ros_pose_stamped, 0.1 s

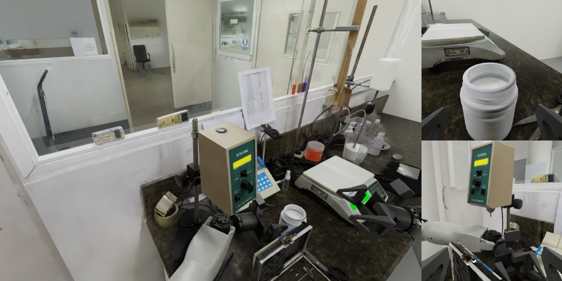R 559 -304 274, 15 97 21, 99 -15 0, 89. L 665 -172 102, 25 -96 -9, -97 -25 0, 89. Base. Camera 150 59 689, 88 0 -48, 0 -100 0
right_pose: {position: {x: 0.5586, y: -0.3045, z: 0.2737}, orientation: {x: -0.478, y: -0.408, z: -0.590, w: 0.507}}
right_gripper: {position: 0.0893}
left_pose: {position: {x: 0.6651, y: -0.1719, z: 0.1022}, orientation: {x: 0.584, y: -0.451, z: 0.535, w: 0.411}}
left_gripper: {position: 0.0892}
base: {forward: 0.0000, left: 0.0000, turn_left: 0.000}

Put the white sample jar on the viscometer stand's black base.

right_pose: {position: {x: 0.5586, y: -0.3043, z: 0.2737}, orientation: {x: -0.478, y: -0.408, z: -0.590, w: 0.507}}
left_pose: {position: {x: 0.6679, y: -0.1707, z: 0.0977}, orientation: {x: 0.586, y: -0.449, z: 0.536, w: 0.410}}
left_gripper: {position: 0.0891}
base: {forward: 0.0000, left: -0.0002, turn_left: 0.000}
